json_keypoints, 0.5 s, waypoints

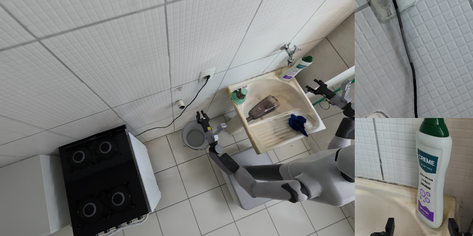R 468 -316 167, 92 27 -27, 28 -96 -1, 70. L 557 415 79, 100 0 -2, -1 -90 -43, 27. Camera 264 685 1194, 27 -10 -96, -34 -94 0
{"right": {"points": [357.5, -348.3, 199.0, 455.9, -272.2, 167.7, 481.1, -359.0, 166.6]}, "left": {"points": [436.8, 415.7, 81.2, 556.6, 394.2, 69.1, 557.0, 436.5, 89.4]}}

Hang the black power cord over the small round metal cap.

{"left": {"points": [503.4, 418.7, 71.3, 623.5, 398.1, 61.9, 623.4, 438.9, 82.4]}}
